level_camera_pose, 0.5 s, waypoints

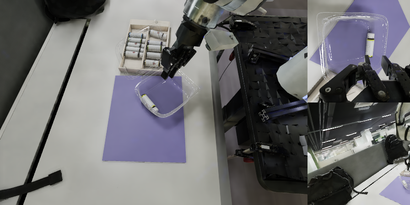R 44 436 320, -38 86 -34, -66 -51 -55, 30. Camera 566, 0 89 45, 100 0 0
R511609330462586466434449445030

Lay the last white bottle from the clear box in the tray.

R498628324458585468432447448029
